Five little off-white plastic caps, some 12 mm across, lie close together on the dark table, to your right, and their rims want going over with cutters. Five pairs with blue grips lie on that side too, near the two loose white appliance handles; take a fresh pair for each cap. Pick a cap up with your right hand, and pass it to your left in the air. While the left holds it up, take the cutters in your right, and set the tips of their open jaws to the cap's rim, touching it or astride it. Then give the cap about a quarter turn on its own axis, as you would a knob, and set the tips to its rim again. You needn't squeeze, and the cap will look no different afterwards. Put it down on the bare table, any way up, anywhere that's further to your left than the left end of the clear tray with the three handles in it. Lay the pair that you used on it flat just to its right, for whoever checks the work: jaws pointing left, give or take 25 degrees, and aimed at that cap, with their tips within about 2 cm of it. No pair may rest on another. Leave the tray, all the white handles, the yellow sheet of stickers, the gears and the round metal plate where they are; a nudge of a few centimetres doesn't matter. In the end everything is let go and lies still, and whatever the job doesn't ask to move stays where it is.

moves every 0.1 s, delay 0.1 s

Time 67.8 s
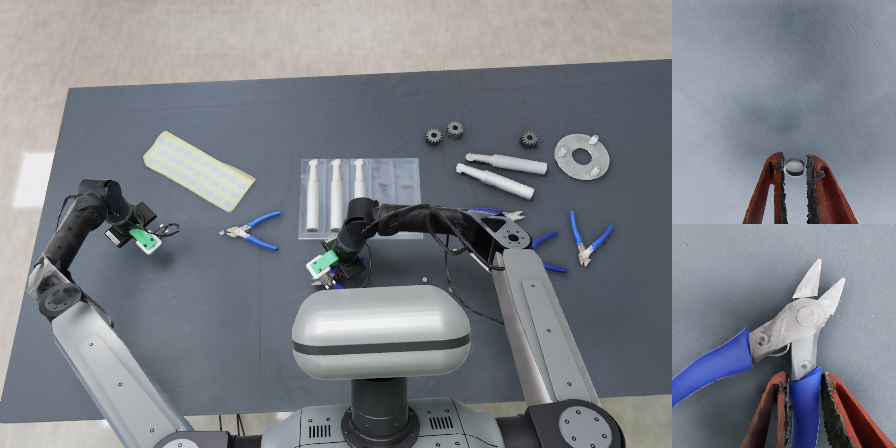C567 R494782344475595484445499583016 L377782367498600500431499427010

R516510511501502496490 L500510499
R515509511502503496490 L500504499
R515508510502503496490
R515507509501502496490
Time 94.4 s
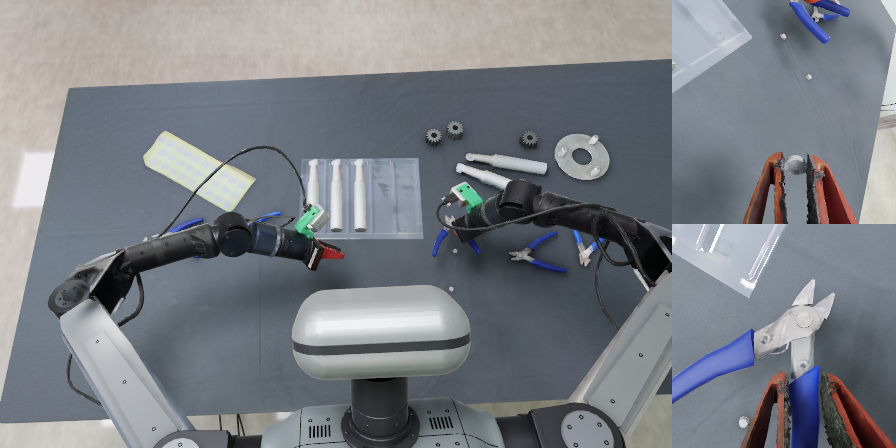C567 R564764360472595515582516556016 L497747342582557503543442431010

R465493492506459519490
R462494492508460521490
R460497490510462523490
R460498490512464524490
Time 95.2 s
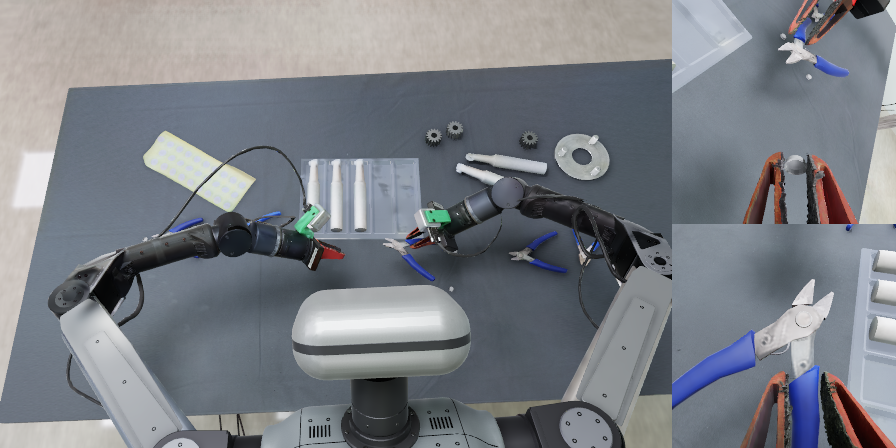C567 R534759352421558479473497596016 L497747342582557503543442431010

R452499487513481522490
R454498489506490513490
R464495492503495507490
R475495496501498503490
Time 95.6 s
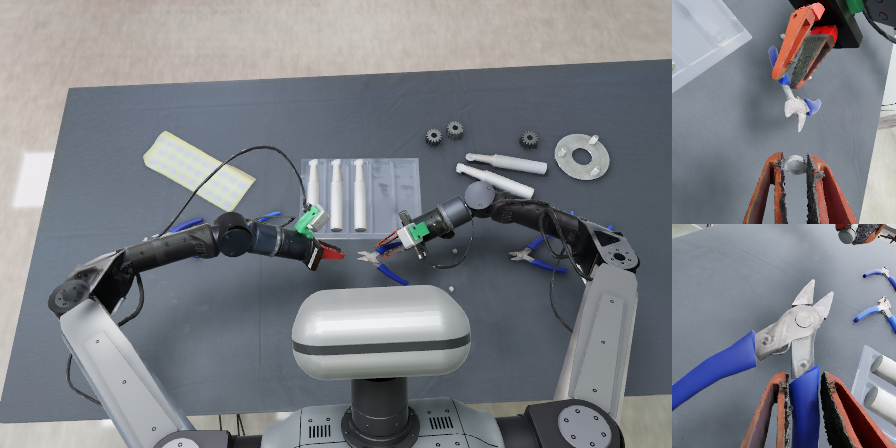C567 R517758347414540468456472585016 L497747342582557503543442431010

R487496498
R495497499
R499498499
R500498500
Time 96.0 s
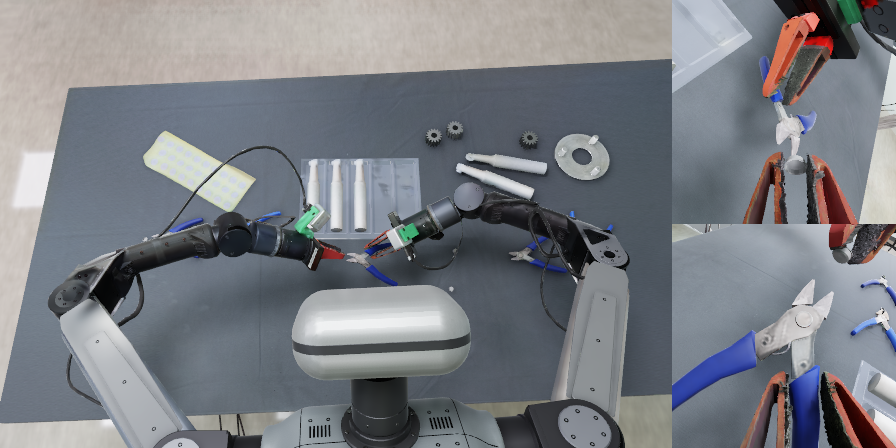C567 R513758347413539468456471585016 L497747342582557503543442431010

R499498500
R500498500
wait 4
R497495499
R495490499
R495490500
R495492501
R497496501
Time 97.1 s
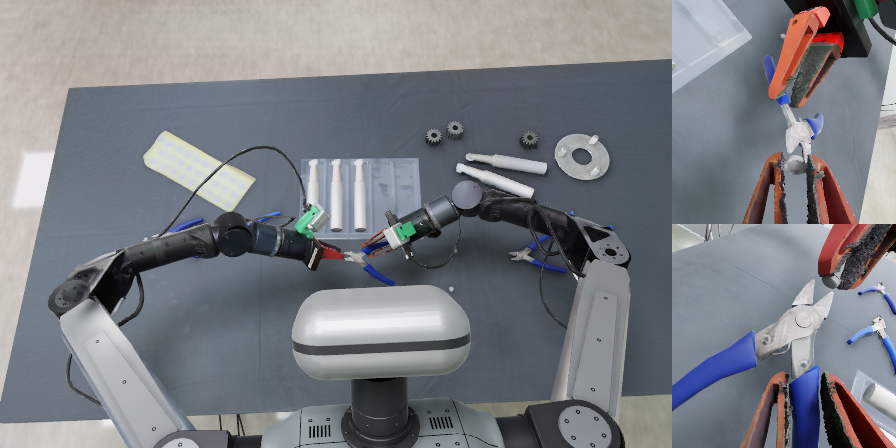C567 R511754346413538468455471585016 L497747342582557503543442431010

R498498500
hold
hold
hold
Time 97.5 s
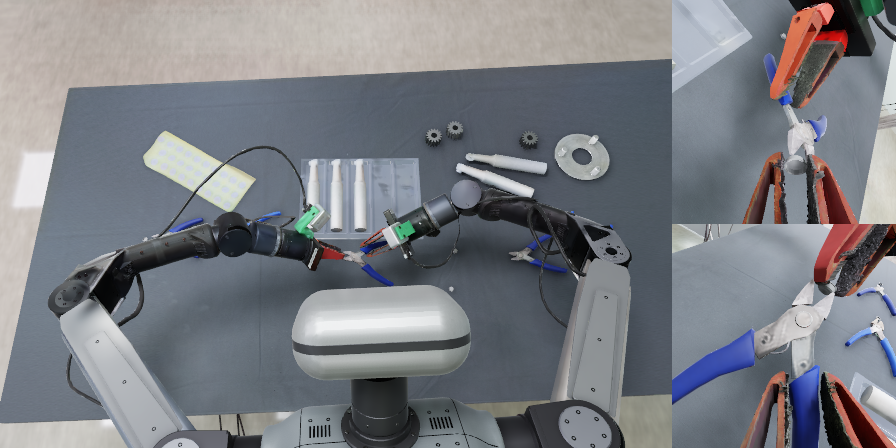C567 R510754346414538468455471585016 L497747342582557503543442431010

hold
R503503501
R508506500
R510507500 L500500500510507500490
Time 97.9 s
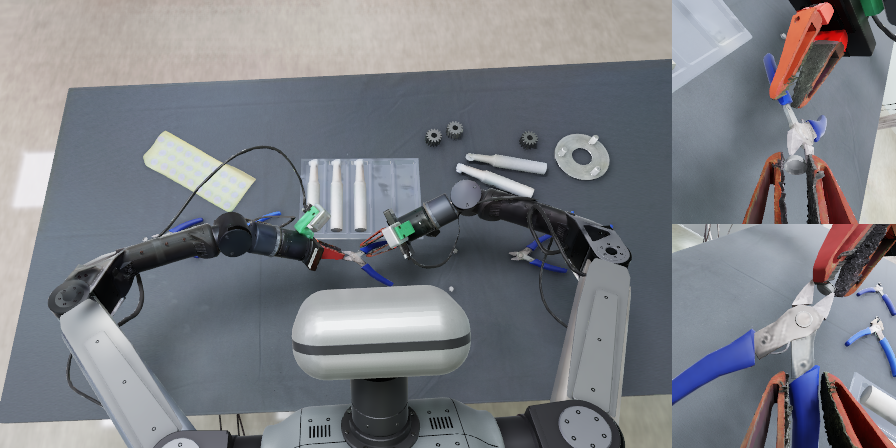C567 R510754346413538468455470584016 L497747342582557503543442431010

R511508500 L500500500519514500490
R508507501 L500500500531522500490
R505504501 L500500500540528500490
R503502501 L500499499542530500490
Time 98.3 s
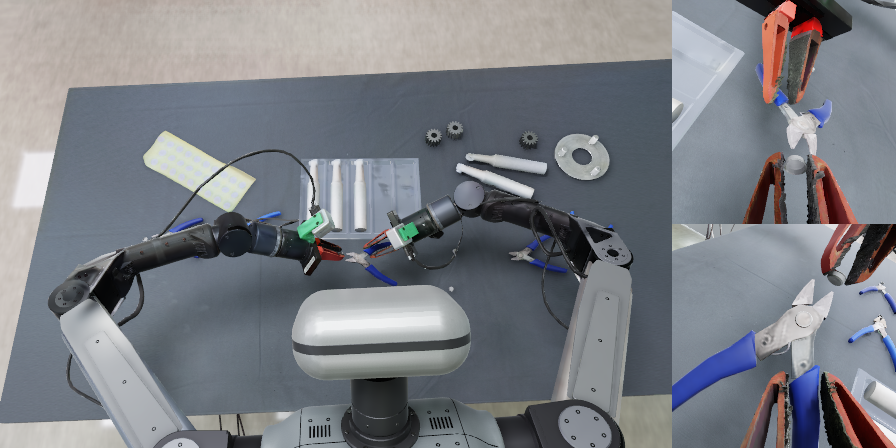C567 R512755346414538467455470584016 L497747342582558503522474406010

R503502501 L500500500542530500490
R502502501 L500500500541529500490
R501501501 L499500500541528500490
R500500500 L499500500531521500490
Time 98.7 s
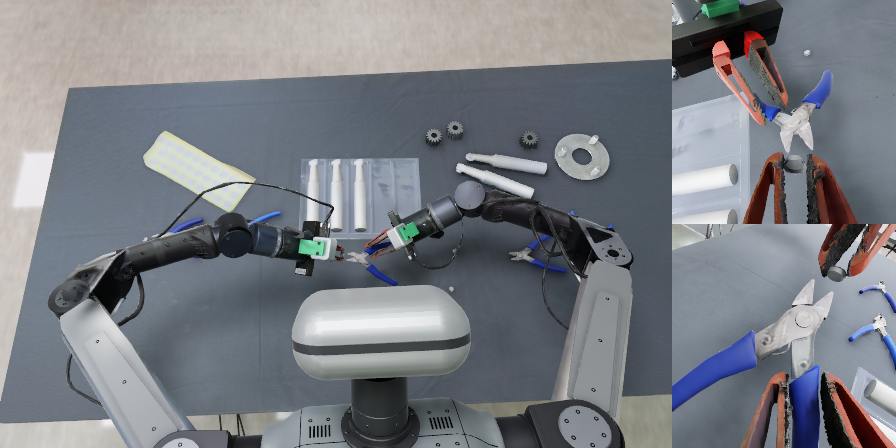C567 R513755346414538467455470584016 L498747342582558503483529406010

L499501499520515500490
L499501500510507500490
hold
hold
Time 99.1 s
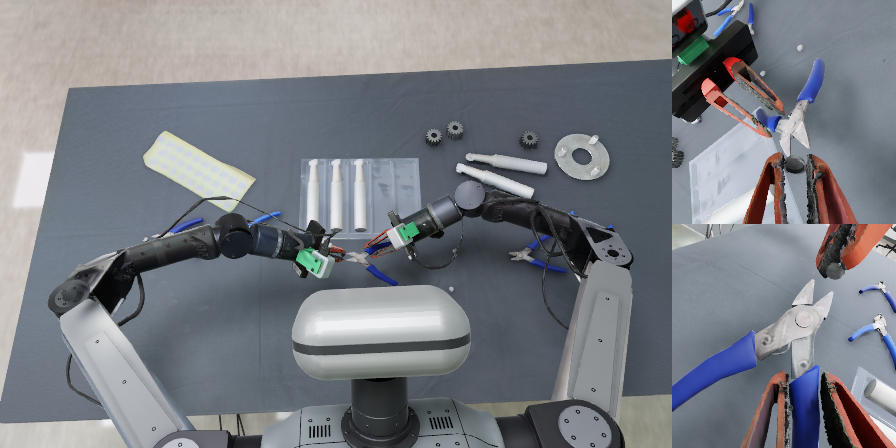C567 R513755346414538467455470584016 L498746342582558503462558428010

L498501500
L498501500
hold
hold
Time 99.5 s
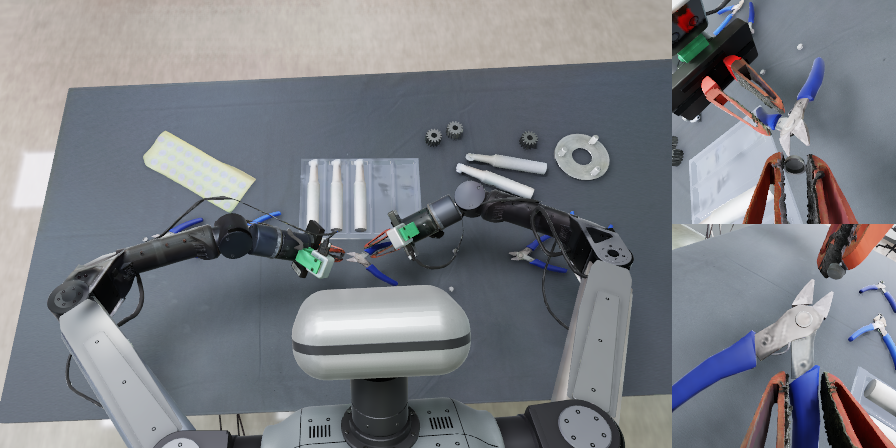C567 R513755346413538468455470584016 L498746342582558503462558428010

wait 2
R496498500
R493495501
R492495501
R492494500
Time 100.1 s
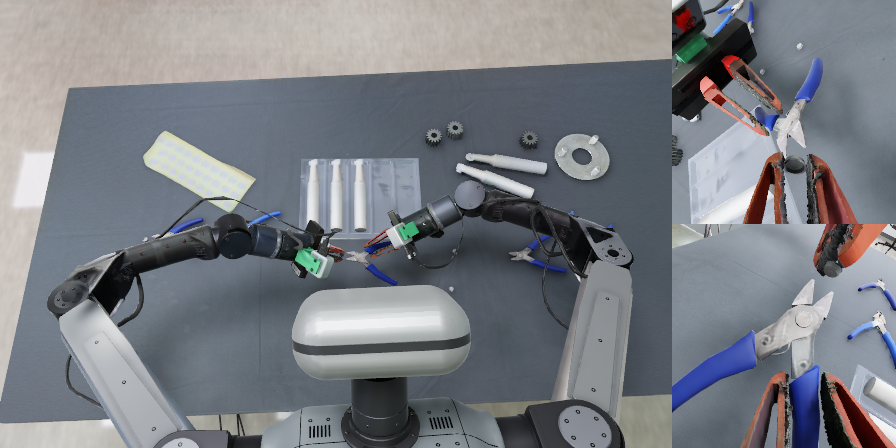C567 R512755347413539468456471585016 L498746342582558503462558428010

R492495499
R493495499
R495496499
R496497499
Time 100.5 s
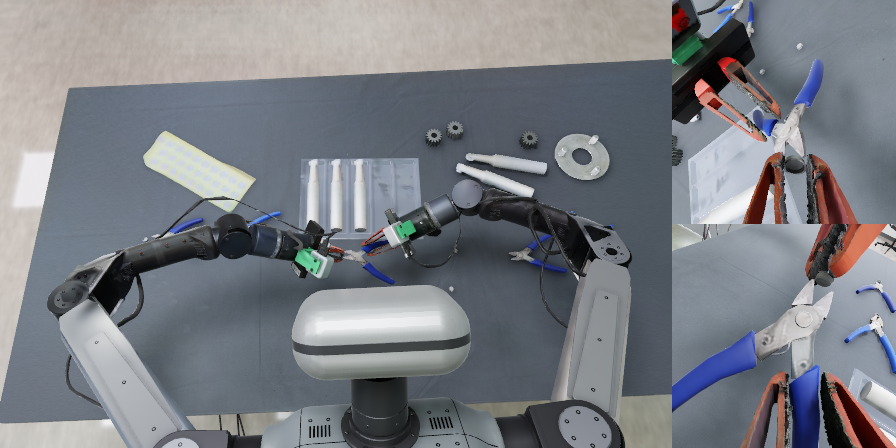C567 R511754347413539468456471585016 L498746342582558503462558428010

R497498499
R497498499
R498499499
hold
hold
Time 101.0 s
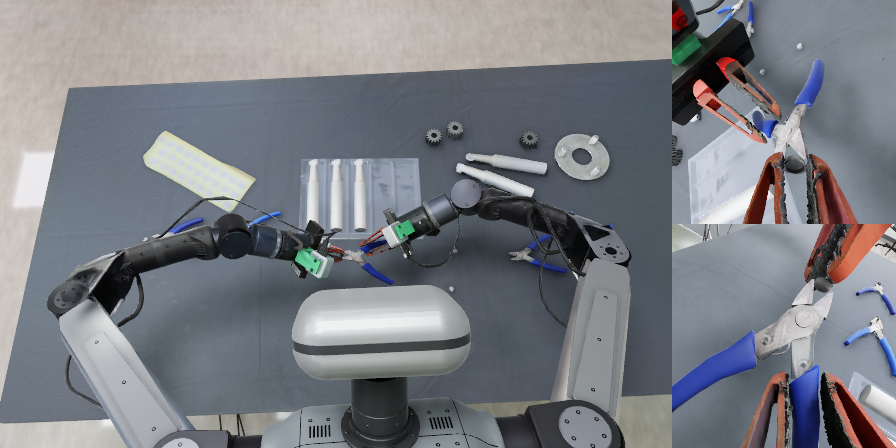C567 R510754347413538468456471585016 L498746342582558503462558428010

hold
R502504497500500499490
R505509494500500498490
R502515486499500492490 L487500495500500504490
R498519479498499487490 L473500490500500508490
R492516476500498487490 L454512479501500523490
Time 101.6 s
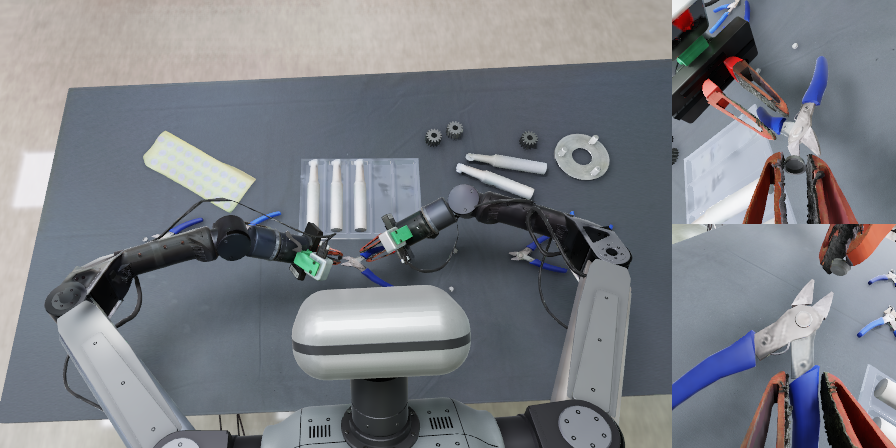C567 R510756345416543468454474585016 L497747341581559503461557427010

R490513477500499487490 L442523471501500536490
R486511476500499487490 L444530466502502539490
R485511476501498487490 L449535465502502539490
R483511474501497487490 L455543464501502536490
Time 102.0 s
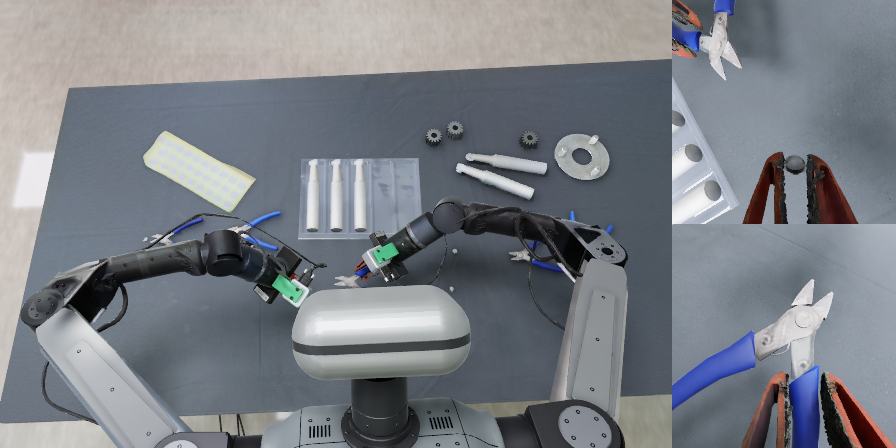C567 R507763335428562468450485585016 L473758328541591502440529426010

R482511474500498487490 L462549463499502533490
R480511473500498487490 L474547470498502522490
R480512473501498486490 L486541476498502511490
R482511475501498489490 L491532486499501505490
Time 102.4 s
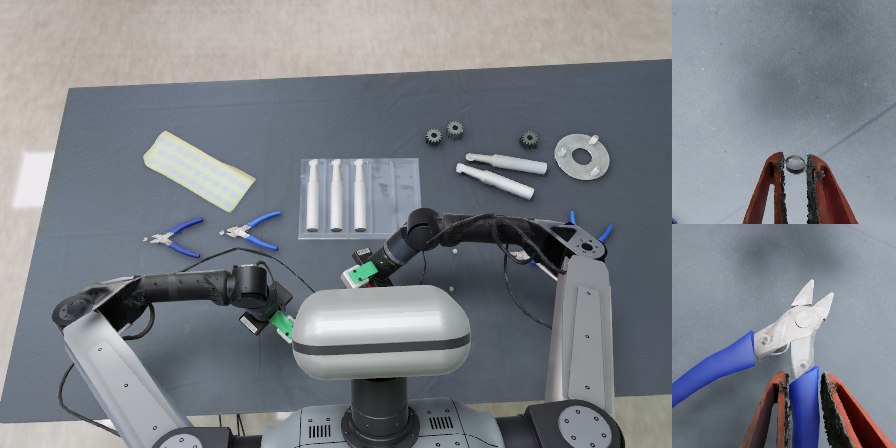C567 R502768326442576469448495586016 L459775316503600501432503427010

R483509479501498492490 L493527492
R489508486500498495490 L496518497
R493506490 L497511499
R498505495 L499505500
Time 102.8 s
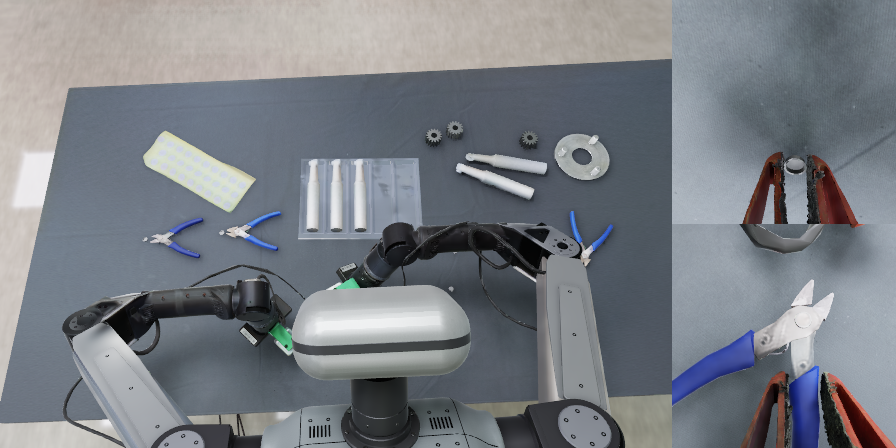C567 R497771319451581469446499584016 L457784312500600500431500427010

R500504499 L499502501
R501502500
R501502500
R501502500
R501502500
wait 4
L500500500500500500514
L500500500500500500513
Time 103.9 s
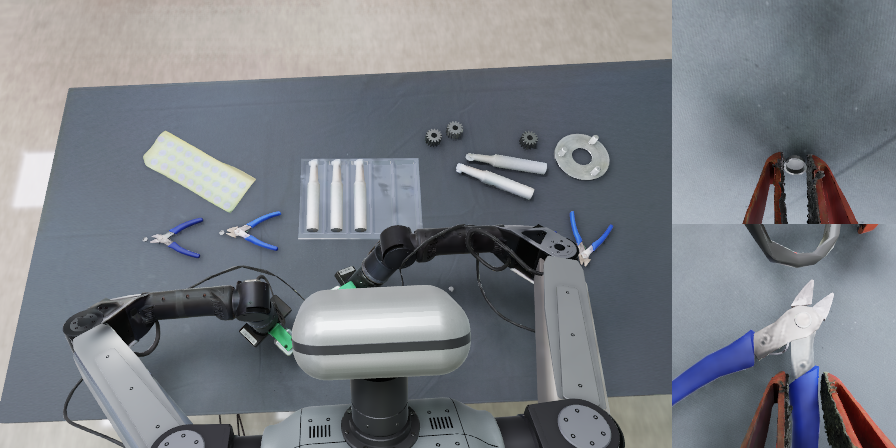C567 R496772318451581469446500584016 L457785312500600500432500427011

L500500500500500500510
hold
hold
hold
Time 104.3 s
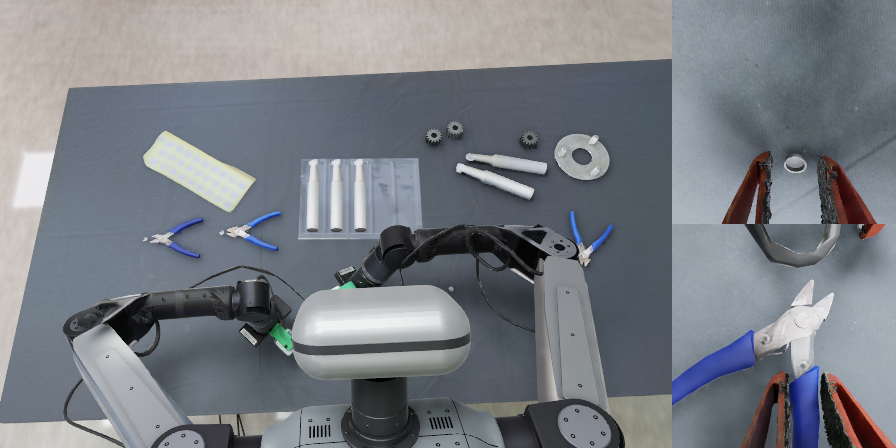C567 R496772318451581469446500584016 L457785312500600500432500427022

hold
L501486502
L503472504
R496501500 L510452517500494488500
R492502500 L515441527500488476500
R485503500 L512444536498482468500
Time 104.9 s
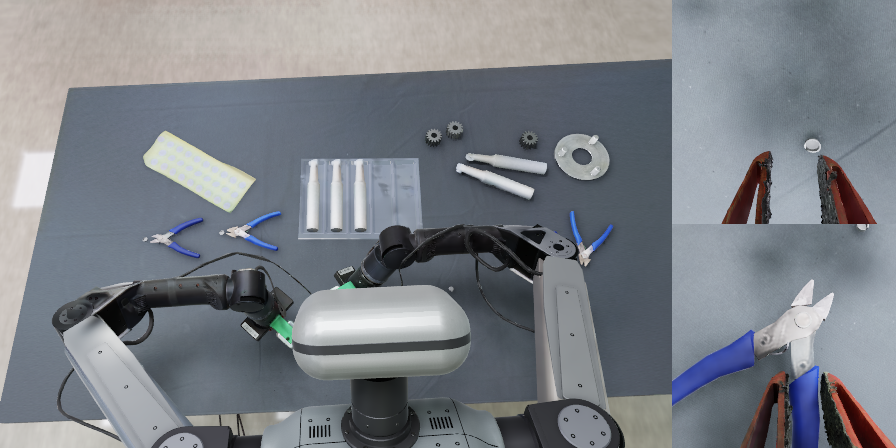C567 R495772318451581469446500584016 L461773315513599498435507424022

R479504500 L510453536495479464500
R476505499 L508464535491478462500
R476505497 L508469534488480462500
R477506497 L508476531485483464500
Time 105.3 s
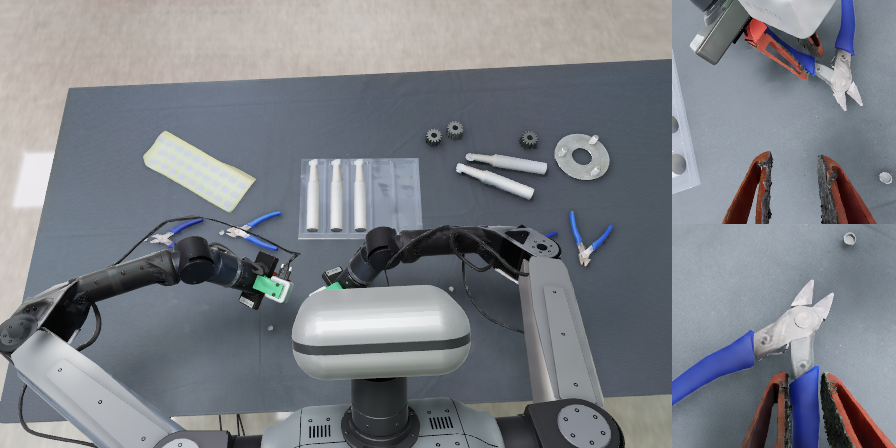C567 R489774319451582469446500584016 L468755327558582500462527412022

R477507498 L509481527483485465500
R477509498 L510485522482488466500
R478510498 L511488520481491467500
R483510498 L511492515482495471500
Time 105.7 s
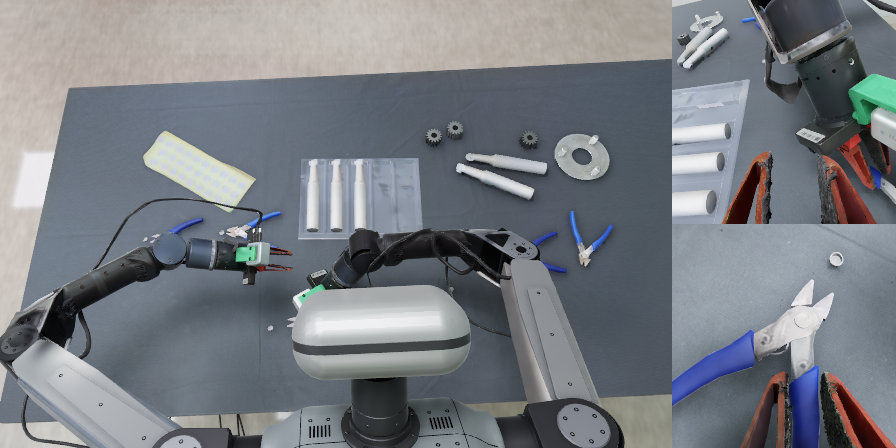C567 R480777318451582469447500585016 L472744340593536504496519402022

R488510498 L510495510485498474500
R493508498 L508497505489499481500
R496506499 L505500501491500487500
R498503500 L503499499496501493500
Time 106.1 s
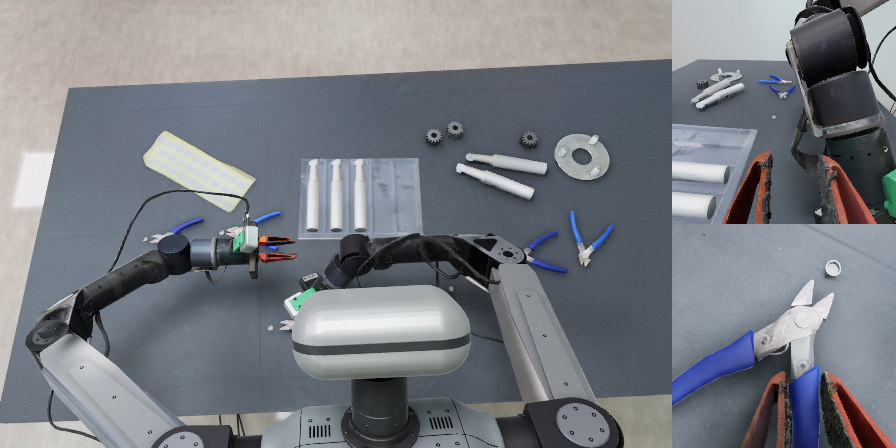C567 R476781318452582469446501584016 L474742344600507504504504400022

L502501499
L502499499
L501498499
L501498499
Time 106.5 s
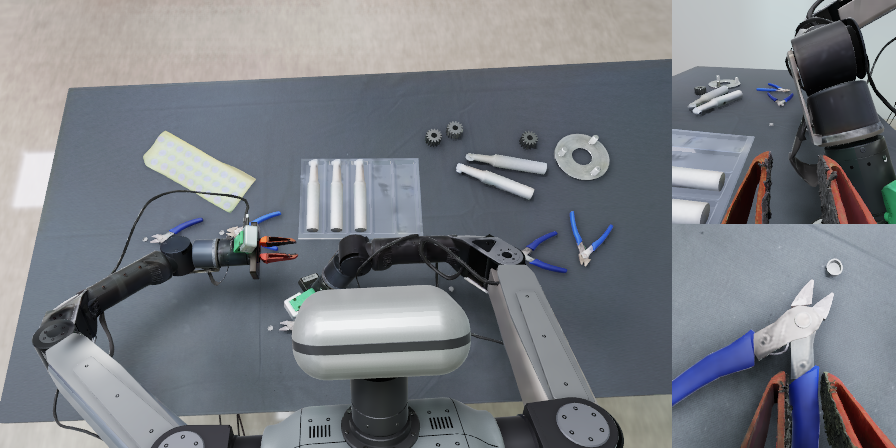C567 R476781317452582468446501584016 L474742344600502504504501400022

L501498499
hold
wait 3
R497503499
R494506498
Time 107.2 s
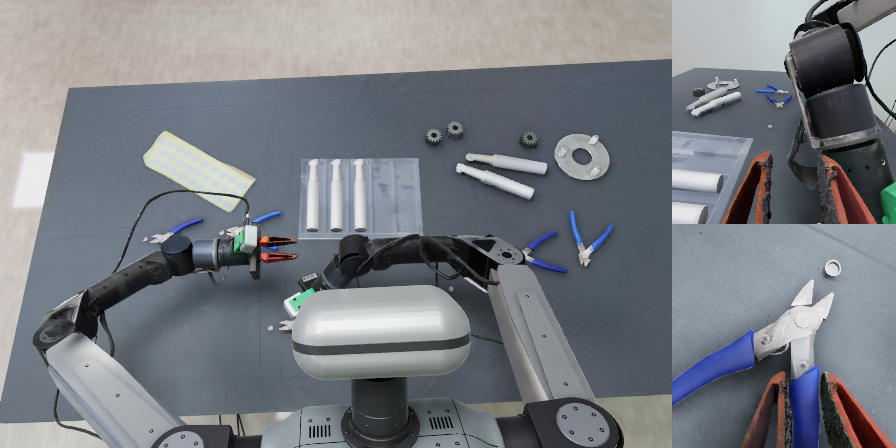C567 R476781318451582469446500584016 L475742344600501503503501400022

R494507498
R495507498
R497505499
R499503499
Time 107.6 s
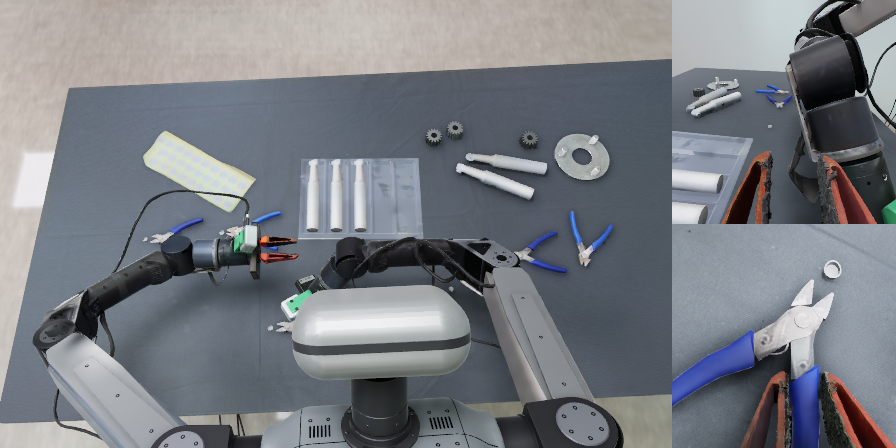C567 R474784317451581469446500584016 L475742344600501503503501400022

hold
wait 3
R500501500500501500517
R500500500500501500517
R500500500500500500513
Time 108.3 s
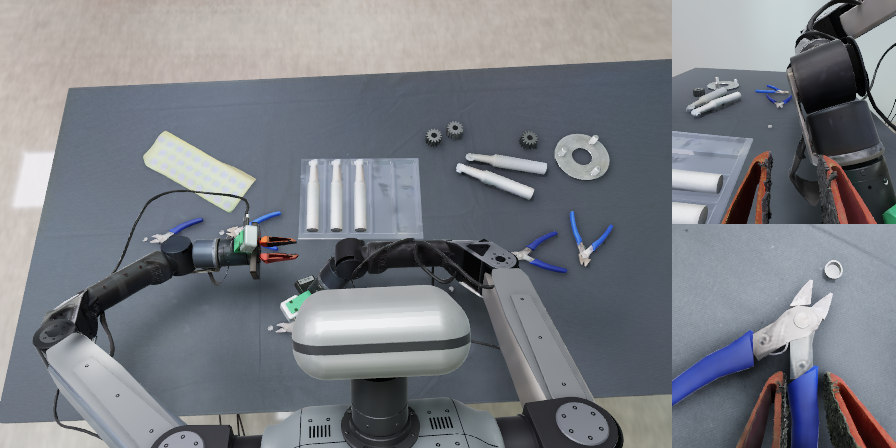C567 R474784317451581469446500584018 L475742344600501503503501400022

hold
hold
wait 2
R509489501499503498500
R518478503498505496500
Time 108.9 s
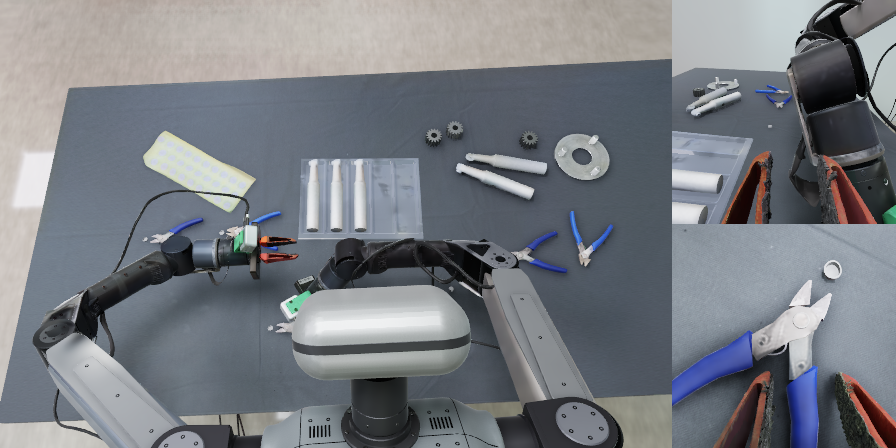C567 R474784317451581469447501585031 L475742344600501503503501400022

R543474509493520487500
R565476515489536478500
R577483519490542476500
R579487520491544476500
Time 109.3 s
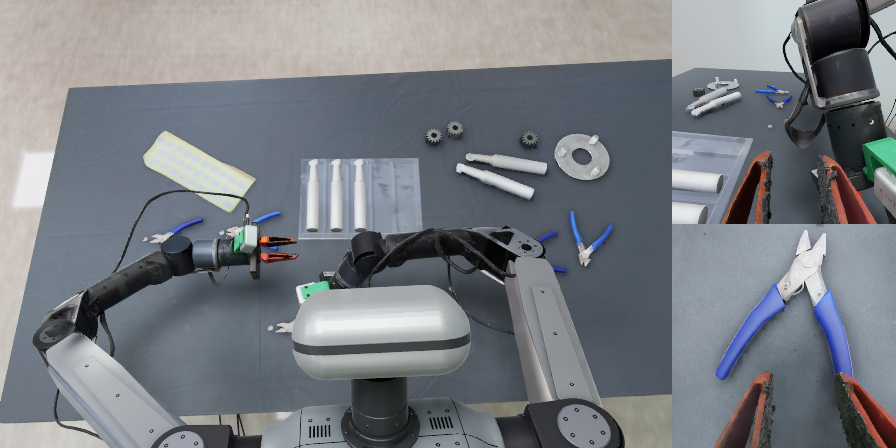C567 R490775318460587473484522596031 L475742344600501503503501400022

R580491518493545477500
R579493517495545478500
R579496516497546480500
R580498516499548481500
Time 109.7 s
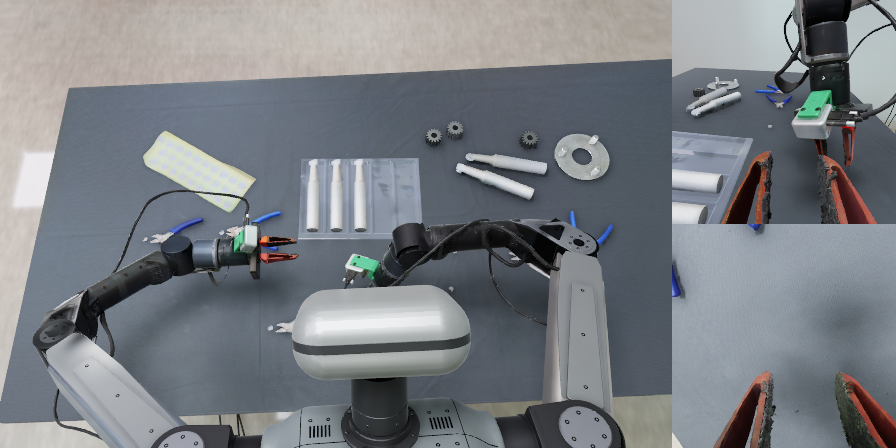C567 R519772325477596485554526580031 L475742344600501503503501400022

R580501514501549483500
R580504513502550484500
R568508510503541487500
R556510507504533490500
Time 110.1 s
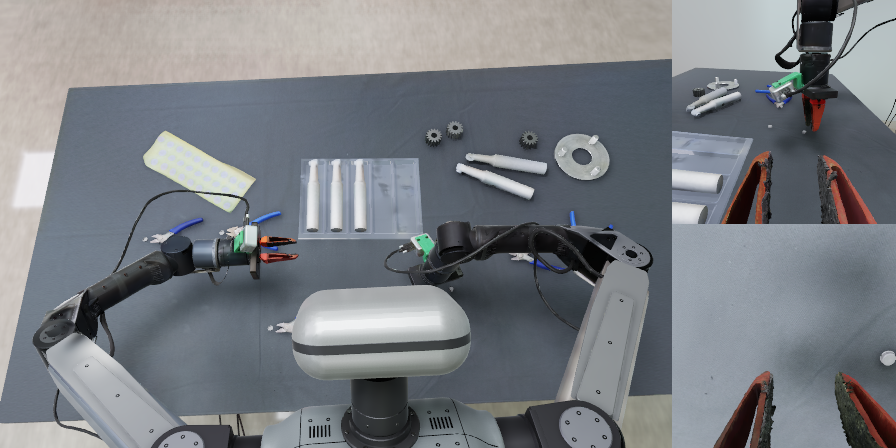C567 R548773332493600497597507525031 L475742344600501503503501400022

R536512502502518495500
R522513500500505498500
R511509500
R505504500
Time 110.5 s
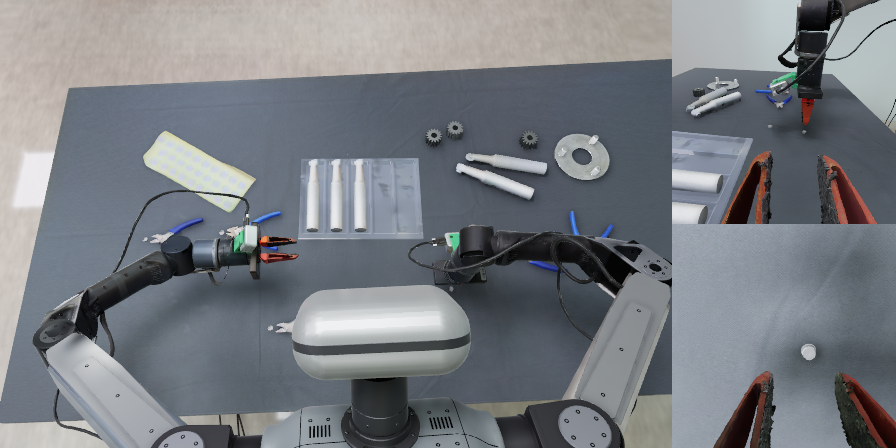C567 R560776333499600501600501504031 L475742344600501503503501400022

R502501500
R502501501
hold
hold
hold
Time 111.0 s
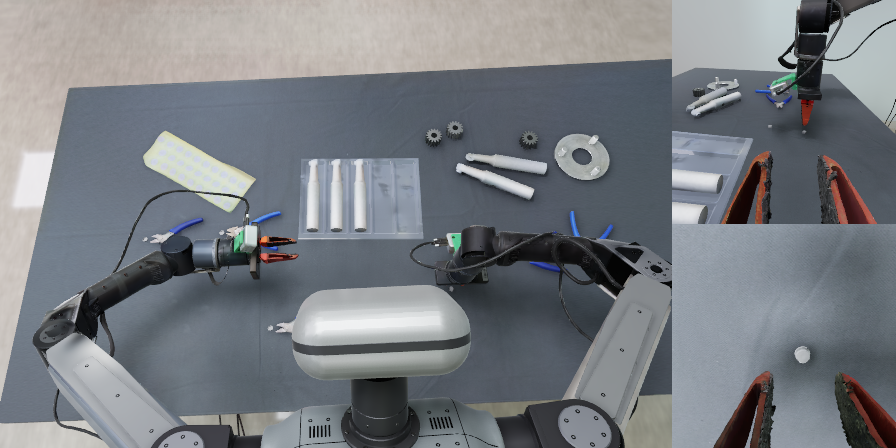C567 R561777334500600501600500503031 L475742344600501503503501400022

hold
R500509500500499500495
R501518499500499500495
R500522497
R499521497
R498514498
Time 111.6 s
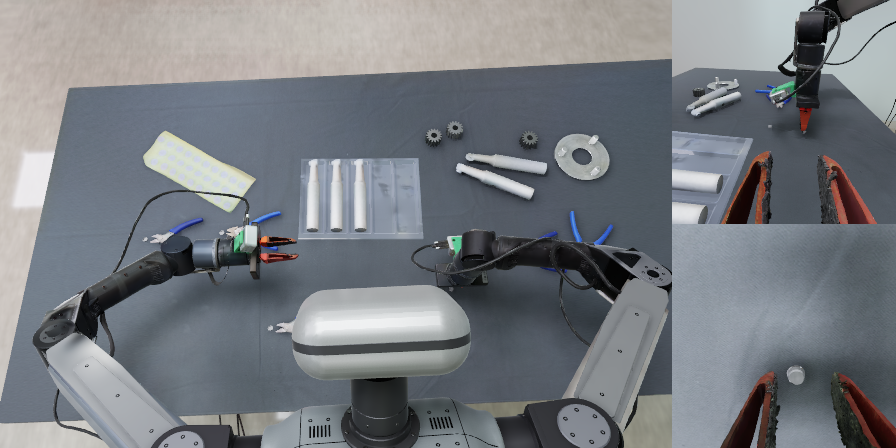C567 R562782334500600501600500503027 L475742344600501503503501400022

R497508498
R497503499
R497501499
R497501499
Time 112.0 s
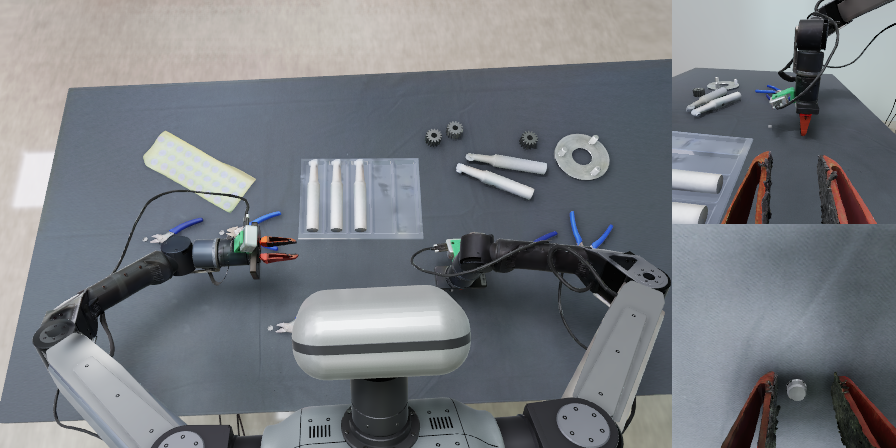C567 R562786334500600501600500503027 L475742344600501503503501400022

R497501499
R497501499
R497501499
R497501499
R497501499
R498501499
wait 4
R499501499499500500473
R499501499499500500473
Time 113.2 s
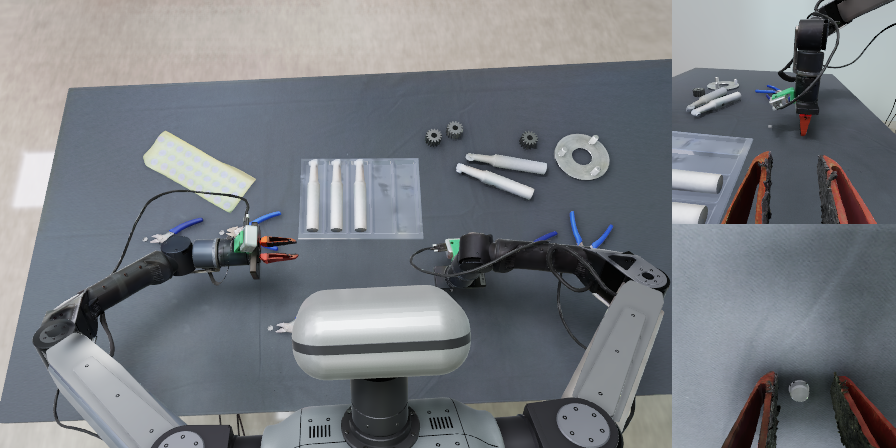C567 R562786334500600501600500503020 L475742344600501503503501400022

R501500500500501500487
R502501499500501500492
R502501499500500500492
R501501499499500500492
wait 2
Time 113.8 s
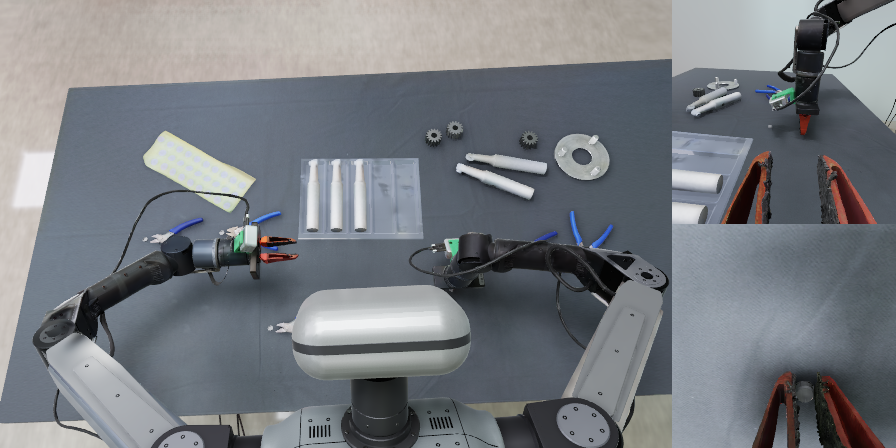C567 R561786334500600501600500504009 L475742344600501503503501400022

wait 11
R498488500500501502492 L504500500
R495476501500501504492 L507501500
R480458508501500516492 L513501500
R468446517503501527492 L517501499
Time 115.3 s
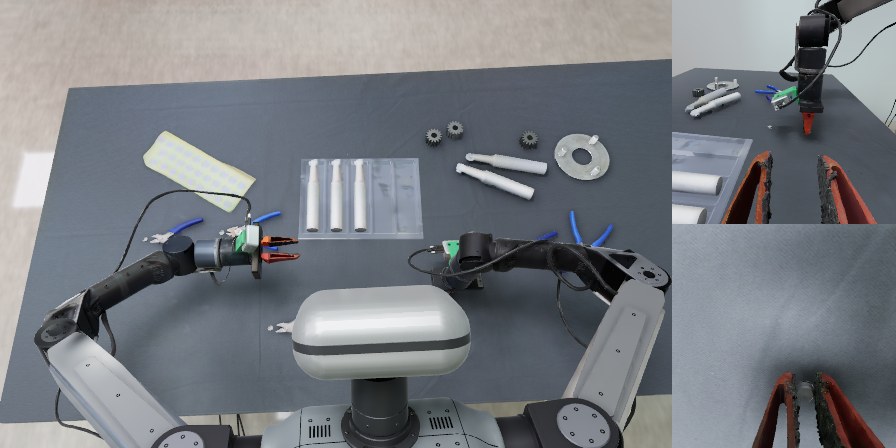C567 R559784332496600498600504504009 L475742344600501503503500400022

R463445521503502532492 L520501499
R461450521503502533492 L520501499
R457456520502502534492 L520501499
R455461520501502535492 L519500499
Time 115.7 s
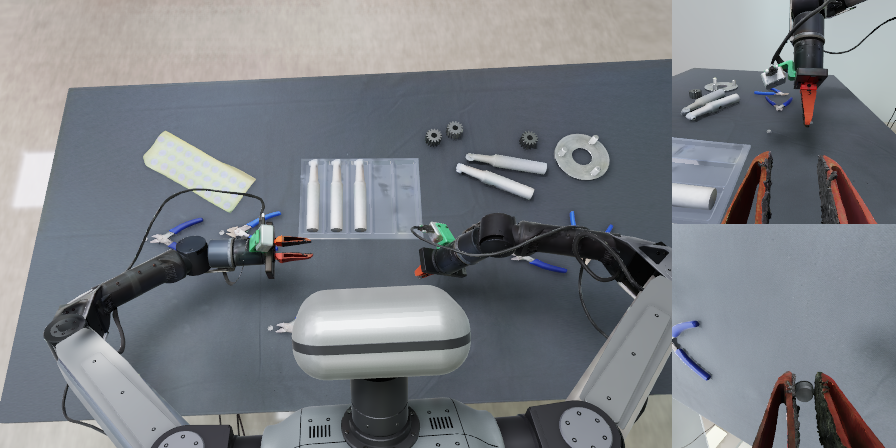C567 R537763336446584497584554504009 L483742344600501504504500400022

R454465519501502536492 L519500499
R453469516500502536492 L519500499
R458477511499501531492 L519501499
R465483509498500526492 L519501499
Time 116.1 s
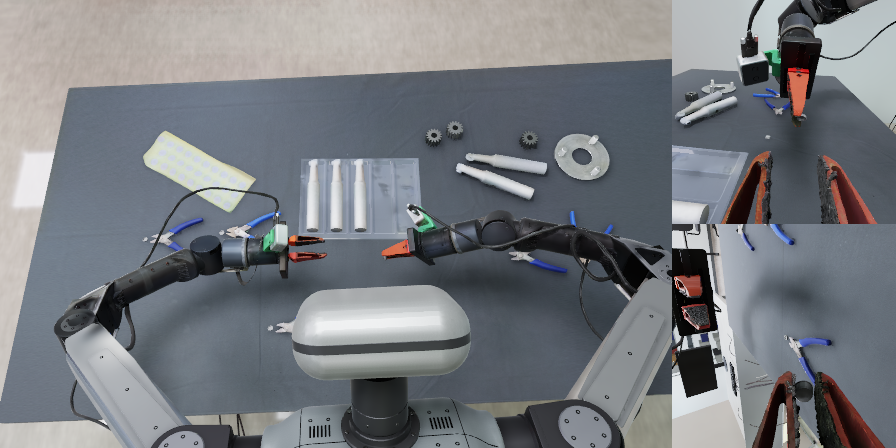C567 R518749342411546498545589503009 L490742344600501504504500400022

R472486507498500522492 L520500499
R475488506498500520492 L520500499
R480489503498500517492 L517500499
R485491502498499515492 L514500499
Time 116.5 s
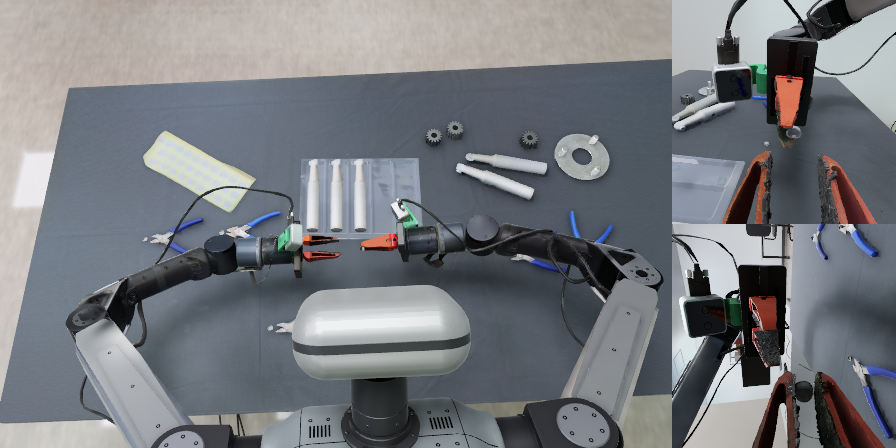C567 R508744344401516498516599502009 L497742345600500504504500400022

R491493501499499512492 L509500500
R495494501499499509492 L506500500
R497495500500499504492 L504501500
R499495501
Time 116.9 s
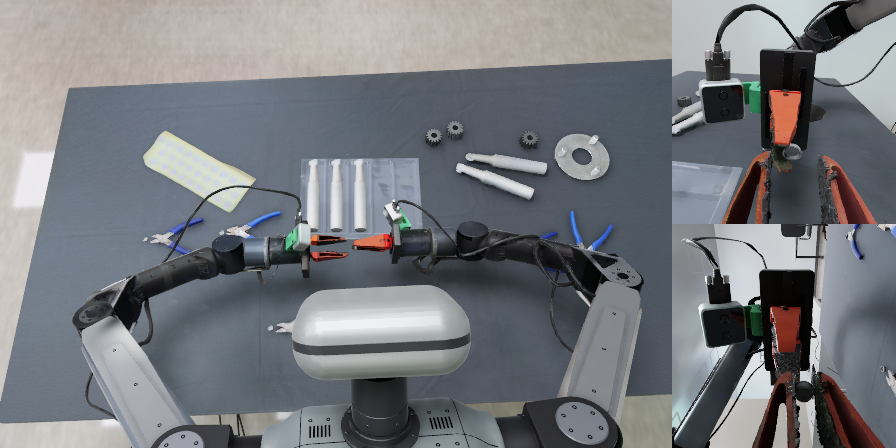C567 R504743344400501498501600499009 L500742345600500503503500400022

R500494501
R501493501
R501493501
R501495501
R500496501
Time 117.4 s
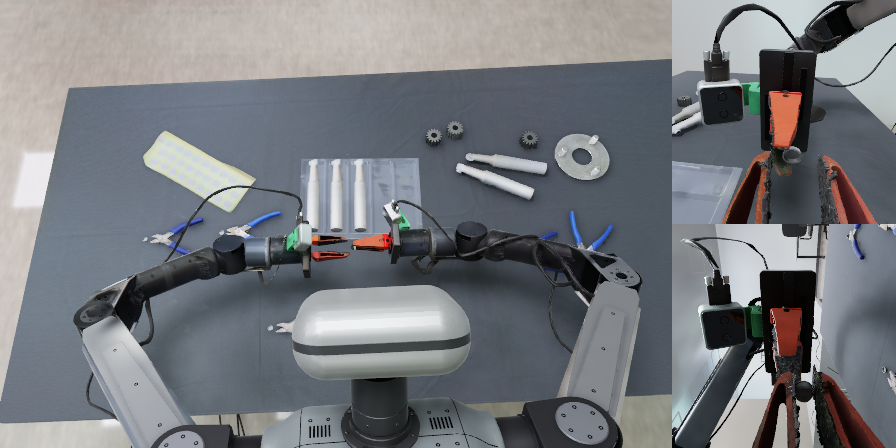C567 R504743345400501498501600499009 L501743345600500503503500400022

R500498500
hold
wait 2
L504500501
L508501502
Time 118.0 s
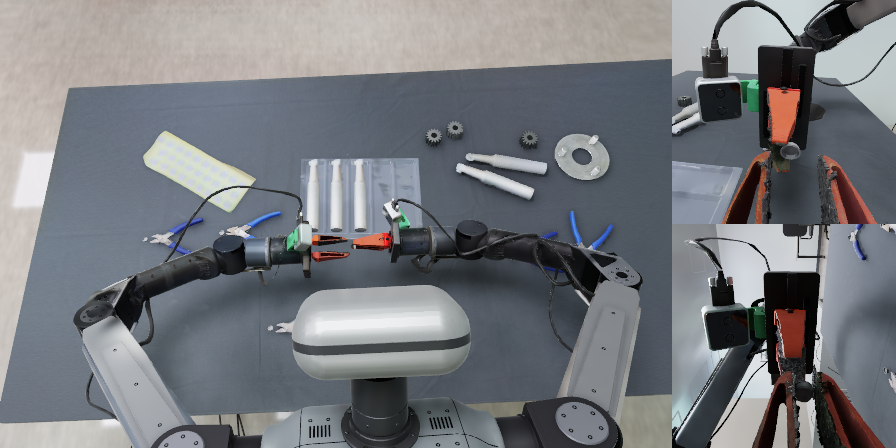C567 R504742345400501498501600500009 L501743345600500504504500400022

L509500501
L507500501
L504501501
L503501502
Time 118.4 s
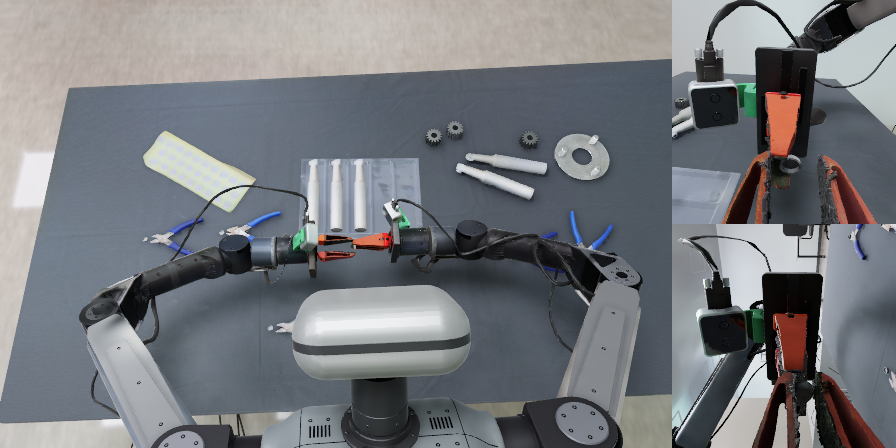C567 R504742345400501498501600500009 L504742345600500503503500400022

L501501502
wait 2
L499501502
L499501502
hold
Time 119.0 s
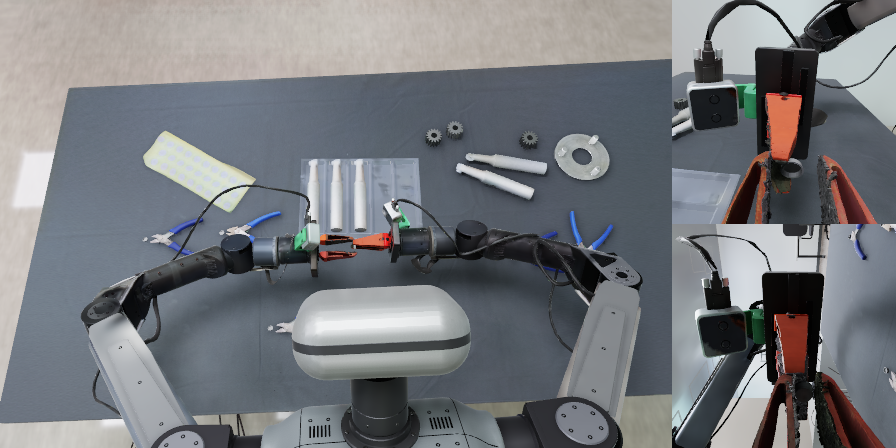C567 R504742345400501497501600500009 L504743345600500503503500400022

hold
hold
L500500500499500500477
L500500500500500500477
L500499500500500500490
